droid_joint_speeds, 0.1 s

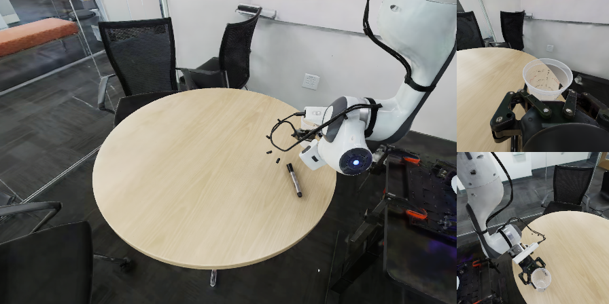R joints 18 39 -9 -137 -99 124 -5, 446 -124 103, 34 -82 -47, -93 -38 0, 82. Camera 433 590 636, 31 -64 -70, -90 -44 1

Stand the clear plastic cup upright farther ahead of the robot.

[-0.01, 0.02, 0.03, 0.07, 0.04, -0.01, -0.06, 0.07]
